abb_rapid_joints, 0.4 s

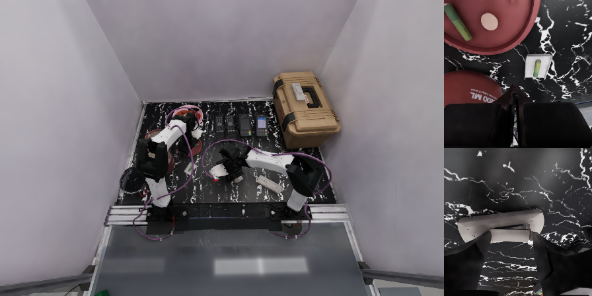R joints 54 98 64 -38 -8 -67, 219 -19 44, 7 32 -95, 83 50 23, 61. L joints -17 108 83 -68 -1 15, 291 227 71, -3 2 -100, -52 -85 0, 0. Camera -179 32 952, 50 0 -86, -1 -100 0
T_ROB_R: MoveAbsJ [54.3,98.0,64.2,-37.7,-7.9,-66.7], vmax, fine, tool0;
T_ROB_R: g_MoveTo 61.1;
T_ROB_L: MoveAbsJ [-17.3,108.0,83.0,-67.9,-1.2,14.8], vmax, fine, tool0;
T_ROB_L: g_MoveTo 0.0;

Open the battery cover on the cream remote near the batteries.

T_ROB_R: MoveAbsJ [55.7,97.0,61.7,-38.7,-5.7,-64.9], vmax, fine, tool0;
T_ROB_R: g_MoveTo 49.9;
